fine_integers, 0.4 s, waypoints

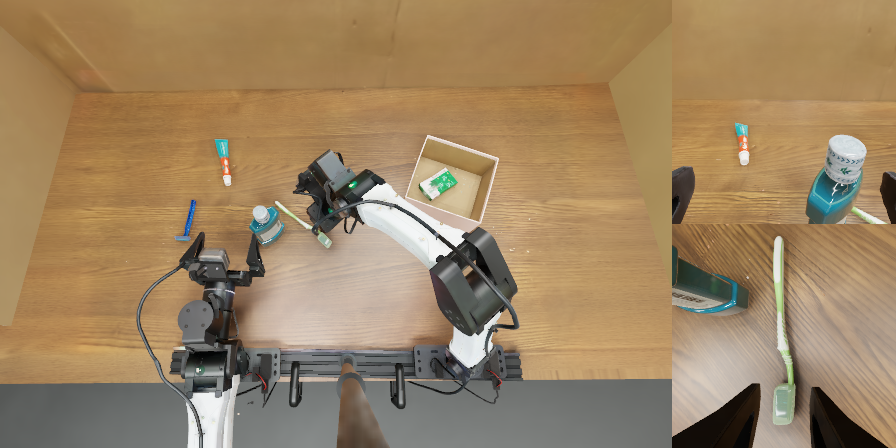R 328 60 95, 11 39 -92, 71 -68 -20, 32. L 247 241 193, 100 -4 -8, -4 -100 2, 100. Camera 32 23 908, 32 0 -95, -2 -100 0
32791,6016,9496,-25904,-10442,-3642,3238,24723,24144,19272,22795,-334,21012,10039

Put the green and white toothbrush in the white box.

33009,6765,9282,-25682,-10694,-3562,3158,24724,24143,19283,22792,-335,21016,10038
